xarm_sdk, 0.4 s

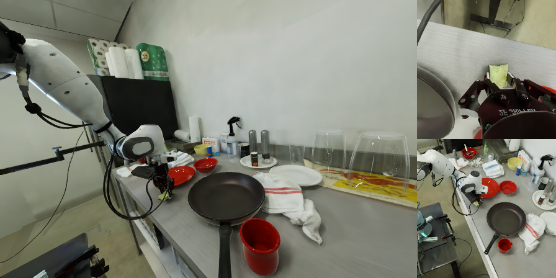R 500 50 22, 1 -1 -100, -22 97 -1, 47. Camera 281 -538 394, 66 72 -22, 71 -70 -13
arm.set_servo_cartesian([499.7, 49.8, 21.7, -179.5, 0.6, -167.0])
arm.set_gripper_position(479)

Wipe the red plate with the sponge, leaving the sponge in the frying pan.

arm.set_servo_cartesian([526.8, 84.2, 74.4, -179.5, 0.0, -166.9])
arm.set_gripper_position(78)
